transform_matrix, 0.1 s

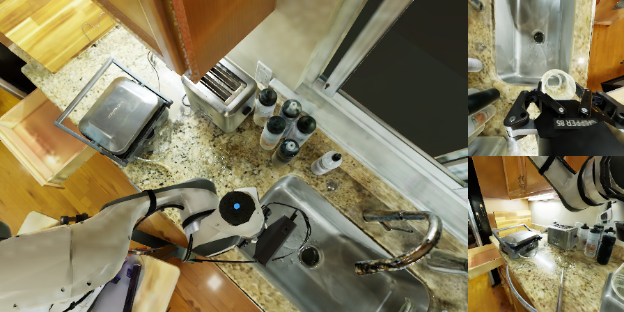R 375 -545 182, -10 -25 -96, -94 34 1, 76. Camera 388 -459 1001, 23 8 -97, 34 -94 0
matrix: -0.330 -0.939 -0.098 0.375 -0.905 0.345 -0.251 -0.545 0.269 0.006 -0.963 0.182; gripper: 0.076

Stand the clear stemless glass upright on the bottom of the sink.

matrix: -0.329 -0.939 -0.103 0.375 -0.904 0.345 -0.255 -0.598 0.274 0.009 -0.962 0.166; gripper: 0.036
